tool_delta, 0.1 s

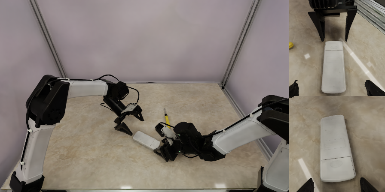R 68 618 377, -66 63 40, 59 12 80, 64. L -43 559 447, 68 60 -42, -52 -1 -85, 90. Camera 644, 0 64 77, 100 1 0

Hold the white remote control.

R510499489497493542487 L500500500500500500500
